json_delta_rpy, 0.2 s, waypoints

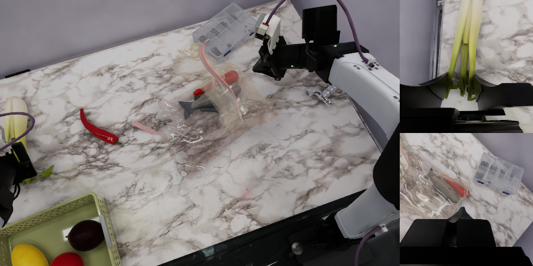R 472 -285 134, 59 56 -58, 71 -71 4, 0. L 455 432 53, 75 19 -63, 6 -97 -23, 63. Camera 143 -10 743, 31 -10 -95, -33 -94 -1

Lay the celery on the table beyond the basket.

{"right": {"position": {"x": -7.5, "y": 6.9, "z": -5.6}, "rotation": {"roll": 1.2, "pitch": 3.0, "yaw": 0.5}}, "left": {"position": {"x": 5.8, "y": 9.0, "z": -8.8}, "rotation": {"roll": 1.0, "pitch": -1.1, "yaw": 3.0}, "grip": 0.27}}
